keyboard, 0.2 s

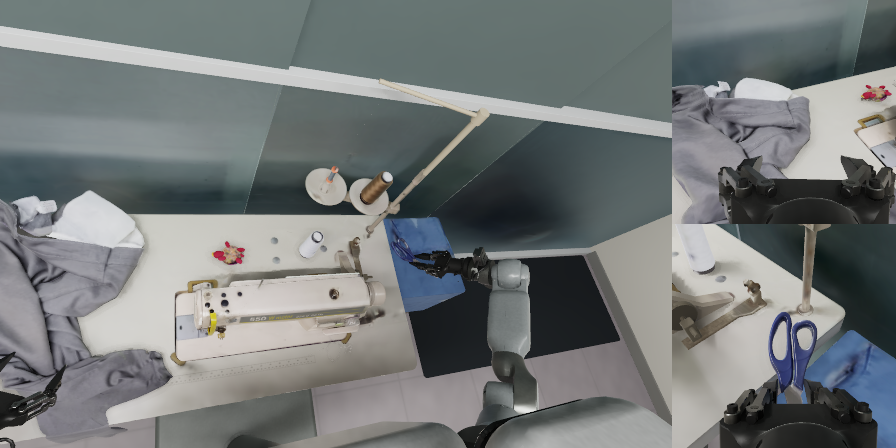R 660 1033 470, -56 76 34, 53 0 85, 32. L -256 894 93, 19 57 80, 98 -2 -21, 89. Camera 1092, 31 84 45, 94 -35 0

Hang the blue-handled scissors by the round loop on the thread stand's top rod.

R> a41 r30 s7 i2 j5 x32
